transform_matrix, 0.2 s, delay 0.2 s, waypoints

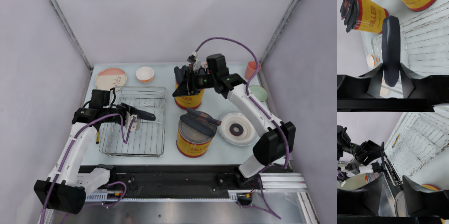R 305 -13 312, 18 91 -38, 54 -41 -73, 47. L 248 179 241, 34 -71 -61, -76 18 -63, 38. Camera -176 11 953, 52 2 -86, 0 -100 -2
right matrix: 0.821 0.541 0.181 0.305 0.071 -0.411 0.909 -0.013 0.566 -0.733 -0.377 0.312; gripper: 0.047
left matrix: -0.560 -0.758 0.335 0.248 -0.676 0.183 -0.714 0.179 0.480 -0.626 -0.615 0.241; gripper: 0.038

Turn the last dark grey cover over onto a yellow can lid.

right matrix: 0.962 0.259 0.091 0.347 -0.040 -0.194 0.980 0.026 0.271 -0.946 -0.176 0.336; gripper: 0.045
left matrix: -0.784 -0.450 0.427 0.290 -0.546 0.172 -0.820 0.154 0.296 -0.876 -0.381 0.298; gripper: 0.024
